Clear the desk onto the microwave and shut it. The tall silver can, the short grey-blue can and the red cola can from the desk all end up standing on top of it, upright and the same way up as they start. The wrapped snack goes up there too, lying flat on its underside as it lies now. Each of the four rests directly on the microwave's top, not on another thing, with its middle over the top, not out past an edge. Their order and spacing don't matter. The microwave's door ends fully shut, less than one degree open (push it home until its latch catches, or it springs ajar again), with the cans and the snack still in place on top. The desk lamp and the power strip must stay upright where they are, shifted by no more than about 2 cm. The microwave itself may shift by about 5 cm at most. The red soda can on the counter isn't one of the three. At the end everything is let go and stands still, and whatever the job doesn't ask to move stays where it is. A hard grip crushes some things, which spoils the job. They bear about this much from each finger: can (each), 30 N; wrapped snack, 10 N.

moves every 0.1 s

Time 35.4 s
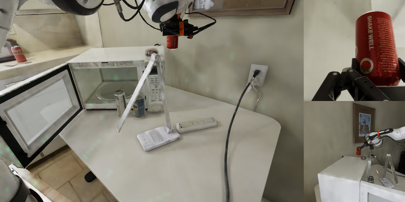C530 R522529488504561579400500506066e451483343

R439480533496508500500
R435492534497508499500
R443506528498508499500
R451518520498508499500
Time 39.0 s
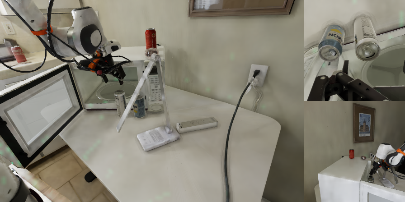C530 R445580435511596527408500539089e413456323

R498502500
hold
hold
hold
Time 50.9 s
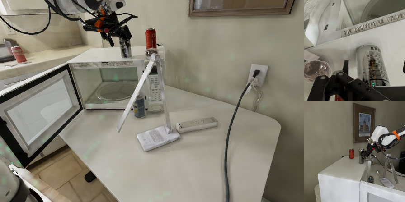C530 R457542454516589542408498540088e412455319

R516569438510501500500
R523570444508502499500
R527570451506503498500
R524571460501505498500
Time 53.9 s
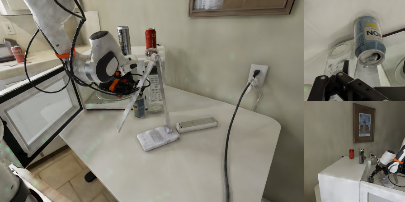C530 R470596431522589540413500549088e420463336

R511549523
R512542523
R512535522
R510526520
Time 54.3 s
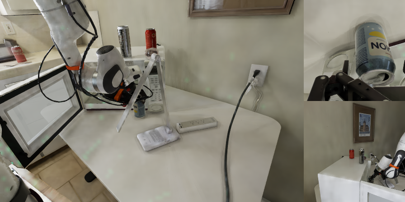C530 R472608435523589539413501549088e424470346

R508519518
R506513515
R504509513
R503505511501501501477
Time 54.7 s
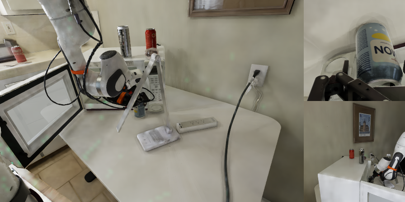C530 R473613437523589539413501549087e426474350

R502502509501501501477
R502501509501501501480
R501500508501501501491
R501501507
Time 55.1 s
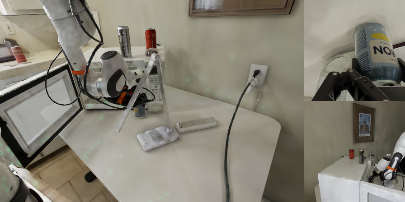C530 R474613438523589539413501549066e426475351

R501501506
R501501504
R501501502
hold
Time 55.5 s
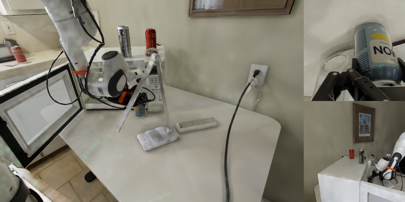C530 R474613439523589540413500549066e427475351

hold
hold
R498494498
R497488498
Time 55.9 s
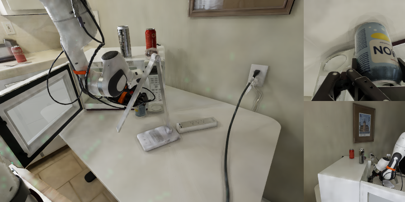C530 R474613440523589540413500549066e427475351

R488471497499498501500
R479454496499496501500
R467442494499493500500
R457437489498491500500
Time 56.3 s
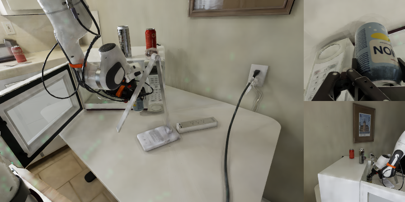C530 R470603443521588542412499547066e424471346

R459448483498491500500
R466460480497492499500
R480476479497494499500
R489488481497496499500
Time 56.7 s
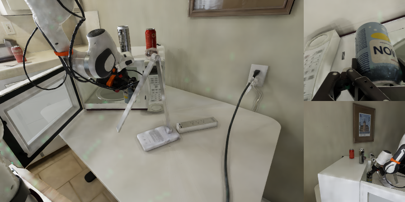C530 R461592442519589543410498543066e419464338

R495495484498497499500
R496497486498497499500
R497497487498497499500
R498496489498497499500
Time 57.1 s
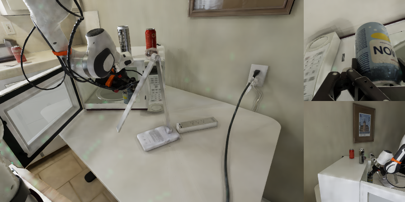C530 R461592440518589542409499542066e419463336

R498495490
R499495492
R500497495
R501499497
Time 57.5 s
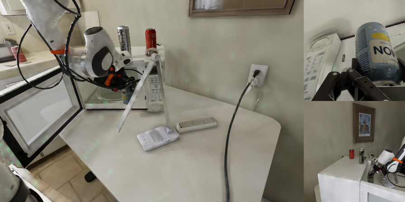C530 R460591438518589541408500540066e418462334

hold
R501502501
R501502502
R500501502
R500501502
R500501502
R500501502
R500501502
R500501502
R500501502
R500501502
R500501502
R500501502
R500501502
R500501502
R500500503
R500500503
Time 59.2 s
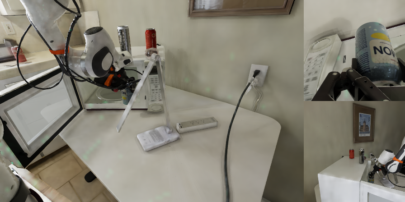C530 R460591438518589541408500540066e418462334

R500500503
R500500502
hold
hold
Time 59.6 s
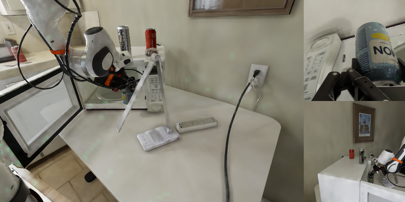C530 R460591438518589541408500540066e418462334

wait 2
R496495499
R492490499501499500500
R482473497501497500500
R474457495500495500500
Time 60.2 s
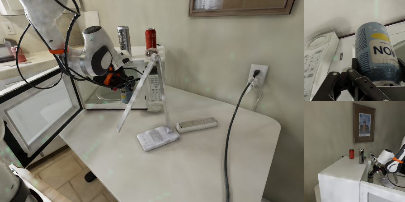C530 R458589440518589542408500539066e417461332

R470432490500495500500
R469413485500496500500
R473400482
R477396479
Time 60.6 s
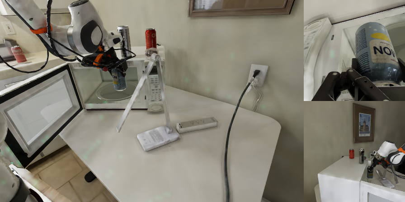C530 R451566440516589543406500535066e412455317

R476399483500501500500
R473404489
R470420502
R469435513
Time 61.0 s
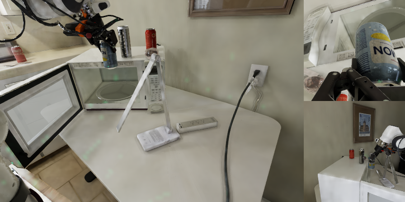C530 R443537439517588544407500536066e408453300

R470454530
R471468543498499500500
R473485561498498500500
R474497575498498500500
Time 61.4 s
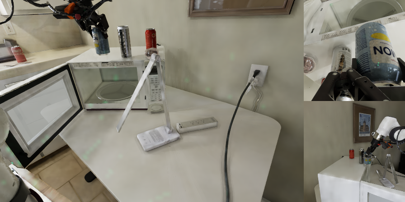C530 R435525450516588544407499536066e407453304

R480512574497498500500
R484522569497498500500
R489526551
R493525536
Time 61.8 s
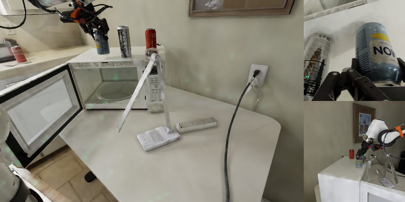C530 R431531467516589542406500534066e409456322

R495519522
R496512513
R496504509
R495500506
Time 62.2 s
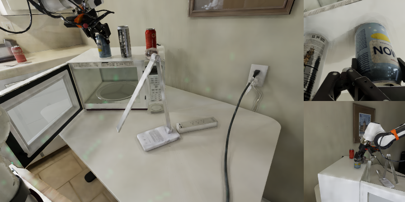C530 R431536470516590541406501535066e410458327

R495500505502499500523
R495500504502499500523
R494494501502498500520
R493488498501498500510
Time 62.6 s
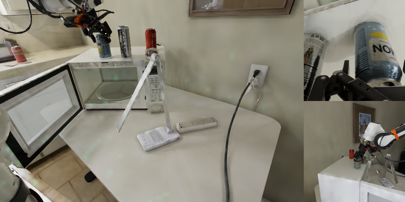C530 R430535471516589542406501535088e409457326

R490477486
R488467474499499500500
R483470459495499501500
R479477448493500502500
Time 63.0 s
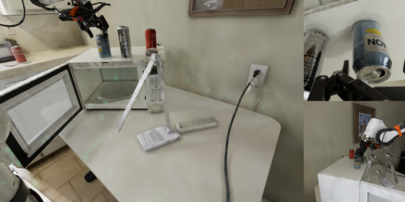C530 R428528467516590541406501534089e408456322

R468496440490500504500
R459513435487499505500
R441526435485498507460
R427530438485498507460
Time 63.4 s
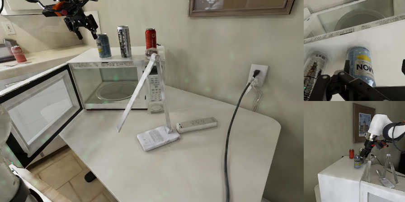C530 R416530453513595530406502534080e406454314

R415530443486497508460
R409528446486497508460
R409528447486497507460
R412528447486497507460
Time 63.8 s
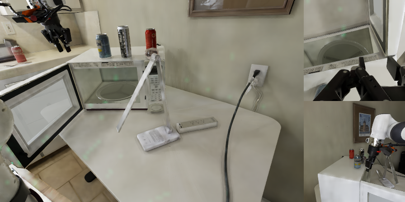C530 R389538440506598517405500531038e403453311

R416532445485497507460
R420536444485497507467
R429546442483498506477
R436554441482498505488
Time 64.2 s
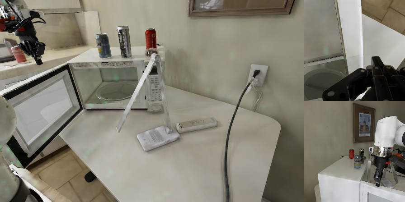C530 R364548425500600503404499528001e401454312

R451557445482499504500
R462556449483499504500
R475543460486500503500
R483531470490500503500
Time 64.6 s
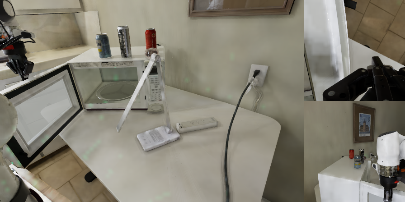C530 R353564413498599488404501526000e399455317

R490516480494500502500
R493507486496500502500
R495502489498501502500
R495500490
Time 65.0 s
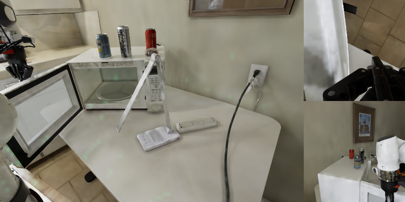C530 R352567411498599485404502526000e398455319

R496500490
R496500490
R497500491
R499499493
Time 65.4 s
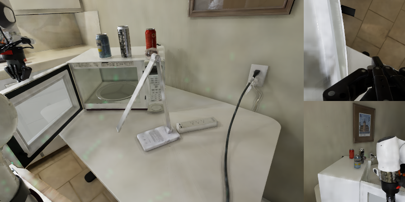C530 R350568409496599484404501527000e398455318

R501498495
R503498497
R503498499
R502499500
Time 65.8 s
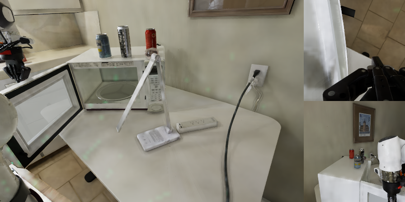C530 R351567408496599484404501527000e398455317

hold
hold
hold
hold
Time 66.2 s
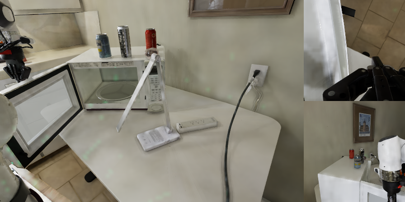C530 R351567408496599484404501528000e398455317

hold
hold
R504501500
R509501501499499501500
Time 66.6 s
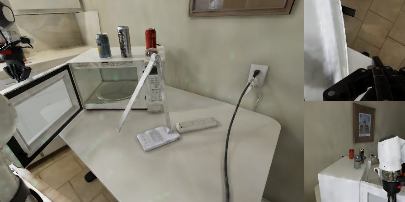C530 R351567408496599484404501527000e398455317

R522501497
R533500493
R539499487502499500500
R540497482504499499500
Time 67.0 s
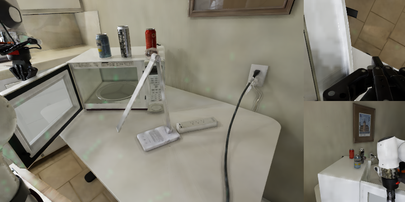C530 R359568407495598483403500526000e400454314

R544498475506498498500
R547498472508498498500
R555499472511497498500
R563499473513496497500
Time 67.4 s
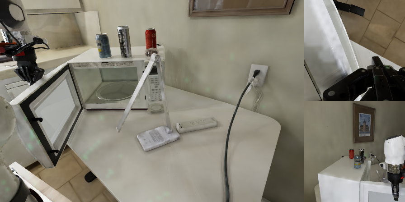C530 R372567400497599487403500524000e401453302

R566500478513496497500
R567500483513496497500
R559500490512497497500
R552500495511497497500
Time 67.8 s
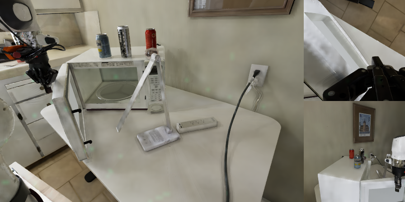C530 R390567394499600496402500521000e403453288

R542499500509497497500
R536499503508497498500
R530499505507497498500
R527499507507497498500
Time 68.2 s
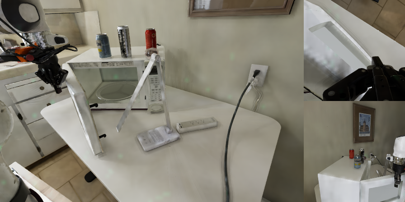C530 R400567393500600501402500519000e404454282

R522499507506498498500
R519499507505498498500
R513499506504498498500
R509499506504499498500
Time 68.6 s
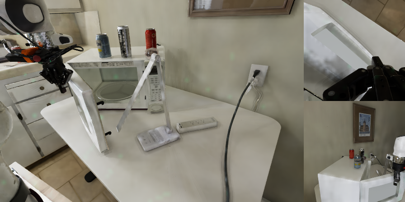C530 R404567393500600503402500518000e404455281

R506499506504499498500
R506499506504499498500
R505499506504499499500
R505499506503499499500
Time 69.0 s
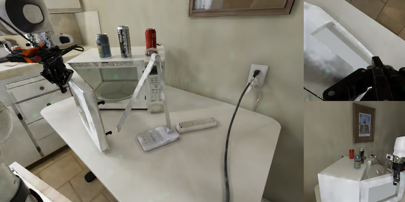C530 R405567394501600504402500518000e404455281

R504499505
R502499503
hold
R498500501
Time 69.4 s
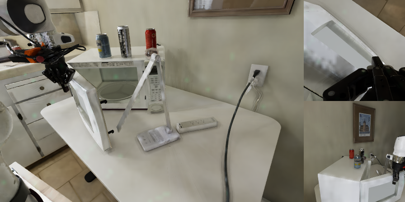C530 R406567395501600506402500517000e404455281

R497500500
R498500500
hold
hold
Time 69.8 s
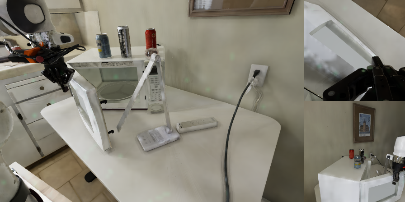C530 R405567395501600506401500517000e405455280

hold
R500495497500502499500
R501490495500503499500
R504474487499508499500
R506460478497512498500
R514447474496517498500
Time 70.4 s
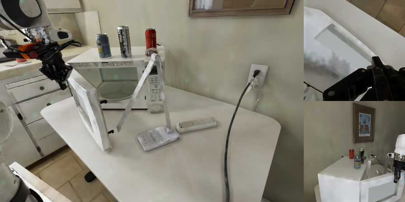C530 R406561392501600505403500523000e404456275

R522439474496519498500
R536445481496521499540
R546454487496521499540
R562466496495522500540
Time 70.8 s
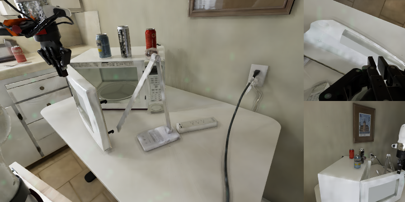C530 R416546387503600504408501540018e402460266

R574474503494522501540
R583480508494523502540
R588483512494523503540
R589483513494524503540
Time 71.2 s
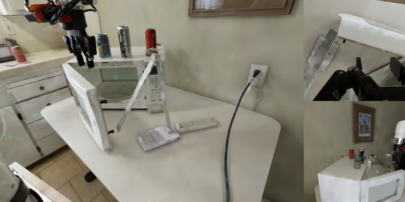C530 R440540387501600504420499559057e401458272

R589481512494524503536
R589478509494524502526
R589475507494524501516
R588475506495524501507
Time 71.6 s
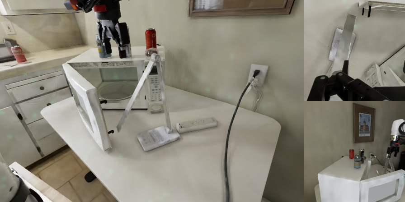C530 R467534388500600503435498576089e405454283

R588476507495524501500
R579480507496521501500
R570484508496519501500
R551489509496514502500
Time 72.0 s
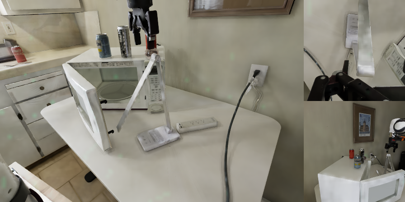C530 R491529388502600503451499587088e410453294

R534492509496511502500
R517494509497507503500
R506496508498505503500
R501496507498503504500
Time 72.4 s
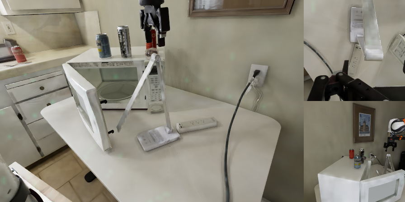C530 R498528389503600501456501590088e413453300

R498497505499503504500
R498497504499503504500
R498498504499503504500
R499498504499502503500
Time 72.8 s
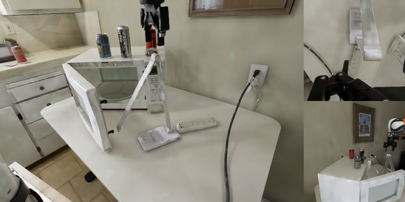C530 R497527389501600501458500591088e414453301

R500499504
R500500503
hold
hold
